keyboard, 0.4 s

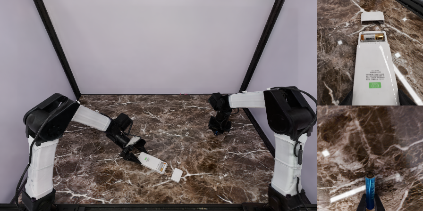R 306 664 550, 5 99 11, 91 0 -41, 9. L -80 659 404, 75 55 -37, -44 0 -90, 54. Camera 678, 0 65 76, 100 0 0

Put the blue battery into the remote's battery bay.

R> a21 r47 s13 k1 j2 x9 L> x12
